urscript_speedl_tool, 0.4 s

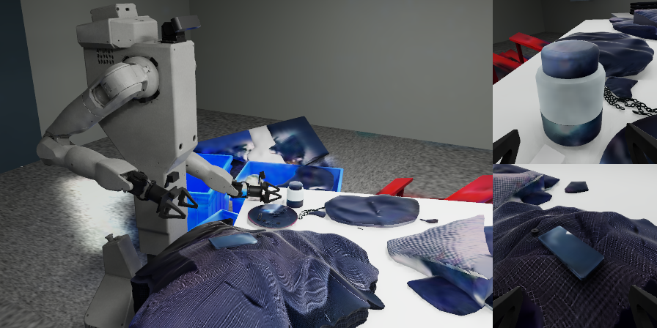R -194 686 1425, 89 33 -33, -34 -1 -94, 89. L 158 927 2120, 100 9 1, 1 0 -100, 89. Camera 994, 0 34 94, 100 0 0

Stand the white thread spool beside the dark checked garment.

speedl(in_tool([0.000, 0.000, 0.000, 0.00, 0.00, 0.00]), a=5) # right
rq_move(2) # right
speedl(in_tool([-0.002, 0.000, 0.020, 0.00, 0.00, 0.00]), a=5) # left
rq_move(0) # left
